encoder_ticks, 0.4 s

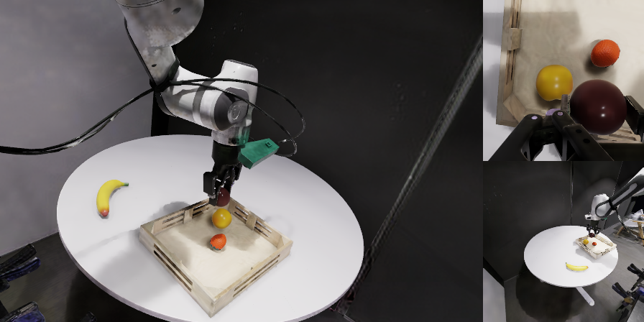R joints -30 41 22 -100 -25 138 -87, 657 -113 137, 1 -3 -100, -100 -6 -1, 54. Camera 106 -480 578, 77 46 -44, 58 -79 20
1711,2513,2301,908,1768,3614,1061,54

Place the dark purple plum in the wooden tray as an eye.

1685,2584,2298,1026,1795,3556,1001,14
